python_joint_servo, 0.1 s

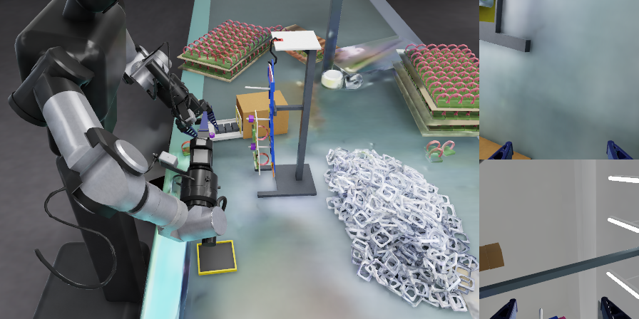R joints -55 -68 94 -83 148 88 33, 308 -115 348, -2 93 38, 5 -37 93, 57. L joints -10 35 -44 -145 -4 95 113, 300 123 139, 57 -11 -81, -81 -18 -55, 64. Camera 384 -1032 962, 1 78 -63, 100 -2 -1
right.servo_j([-0.966, -1.193, 1.636, -1.451, 2.579, 1.528, 0.584])
right.gripper.move(0.057)
left.servo_j([-0.180, 0.603, -0.774, -2.526, -0.066, 1.663, 1.973])
left.gripper.move(0.064)

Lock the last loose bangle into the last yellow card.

right.servo_j([-0.967, -1.190, 1.635, -1.451, 2.580, 1.529, 0.583])
left.servo_j([-0.189, 0.599, -0.668, -2.527, 0.121, 1.782, 1.984])
left.gripper.move(0.065)
